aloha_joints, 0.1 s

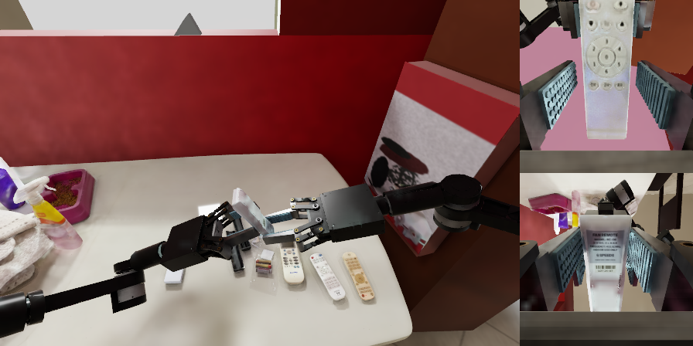R joints -16 27 -106 154 45 92, 424 -20 321, 0 95 -32, -100 0 0, 39. L joints 43 51 -78 -22 -73 144, 424 18 350, 0 -87 49, 100 0 1, 54. Torso joints 270. Base. Camera 108 1 730, 77 0 -64, 0 -100 0
[0.746, 0.888, -1.369, -0.380, -1.269, 2.507, 0.64, -0.279, 0.470, -1.842, 2.694, 0.787, 1.602, 0.47, 0.270, 0.000, 0.000, 0.000]

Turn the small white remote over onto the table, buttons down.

[0.750, 0.874, -1.365, -0.375, -1.290, 2.505, 0.66, -0.272, 0.439, -1.855, 2.693, 0.810, 1.602, 0.00, 0.270, 0.000, 0.000, 0.001]
